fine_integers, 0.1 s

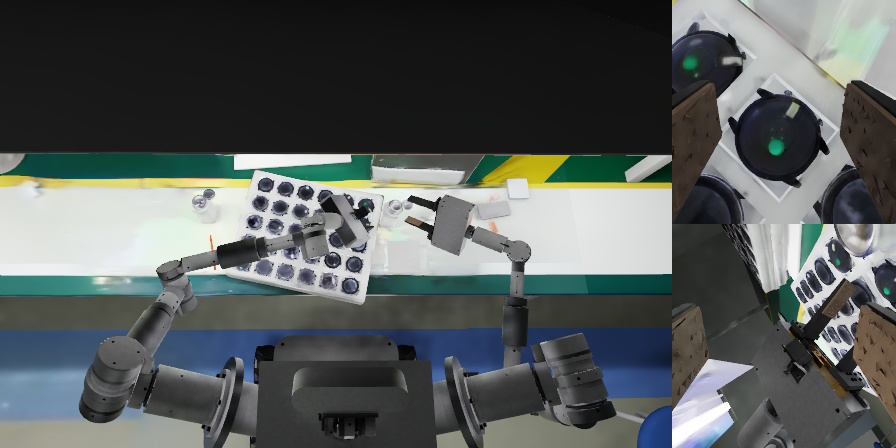R 457 -201 199, 48 82 -30, -53 0 -85, 64. L 462 -75 95, 29 -50 -81, -87 -50 -1, 50. Camera 13 31 1369, 32 -2 -95, 0 -100 2
45660,-20143,19919,-16441,9052,-331,6380,46152,-7513,9508,23665,-13735,7597,5039

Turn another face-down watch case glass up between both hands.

45669,-20123,19922,-16437,9059,-331,6451,46235,-7509,8623,23809,-13529,7644,4936
